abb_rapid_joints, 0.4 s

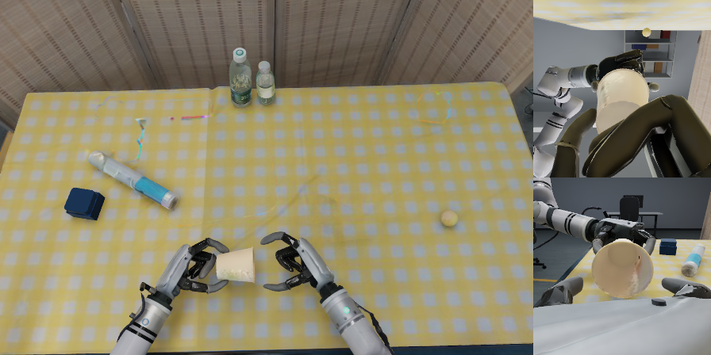R joints 25 -108 13 -81 -83 54 31, 338 -7 112, -5 100 3, 100 5 0, 82, tips -18 80 136, -25 149 137, -30 87 92, -42 91 72, -59 88 68. L joints -13 -107 -18 -75 102 53 -38, 333 84 113, 4 -100 0, 100 4 0, 54, tips 7 87 126, 25 131 140, 32 81 94, 39 80 74, 53 87 60. Camera 204 -10 872, 40 1 -92, -1 -100 -1
T_ROB_R: MoveAbsJ [25.3,-108.4,13.1,-81.1,-83.2,54.0,30.8], vmax, fine, tool0;
T_ROB_R: g_MoveTo 82.1;
T_ROB_R: Set_thumb [-17.5,80.0,135.6];
T_ROB_R: Set_index [-24.7,149.2,137.2];
T_ROB_R: Set_middle [-29.8,86.8,92.1];
T_ROB_R: Set_ring [-41.8,91.4,71.6];
T_ROB_R: Set_little [-59.1,88.3,68.2];
T_ROB_L: MoveAbsJ [-12.9,-106.9,-17.5,-75.1,101.8,53.0,-38.2], vmax, fine, tool0;
T_ROB_L: g_MoveTo 53.7;
T_ROB_L: Set_thumb [7.2,87.0,125.8];
T_ROB_L: Set_index [24.7,131.2,139.6];
T_ROB_L: Set_middle [31.8,81.2,93.7];
T_ROB_L: Set_ring [38.8,80.2,73.9];
T_ROB_L: Set_little [53.1,86.9,59.6];

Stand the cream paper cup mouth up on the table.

T_ROB_R: MoveAbsJ [26.2,-111.6,14.3,-81.1,-80.4,53.7,26.3], vmax, fine, tool0;
T_ROB_R: g_MoveTo 88.0;
T_ROB_R: Set_thumb [-17.5,80.8,135.1];
T_ROB_R: Set_index [-24.8,148.4,137.3];
T_ROB_L: g_MoveTo 50.7;
T_ROB_L: Set_thumb [7.2,86.9,125.8];
